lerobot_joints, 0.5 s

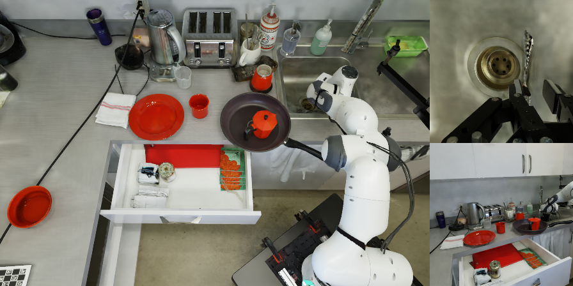R joints -43 64 -6 -65 13 142 -110, 559 -588 94, 18 -13 -97, -81 54 -22, 31. Camera 205 344 1286, 37 -27 -89, -59 -81 0
{"j1.pos": -42.8, "j2.pos": 63.9, "j3.pos": -6.1, "j4.pos": -65.3, "j5.pos": 13.0, "j6.pos": 142.1, "j7.pos": -109.8, "grip.pos": 35}

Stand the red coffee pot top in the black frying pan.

{"j1.pos": -43.2, "j2.pos": 64.4, "j3.pos": -5.8, "j4.pos": -64.4, "j5.pos": 13.2, "j6.pos": 141.9, "j7.pos": -110.3, "grip.pos": 35}
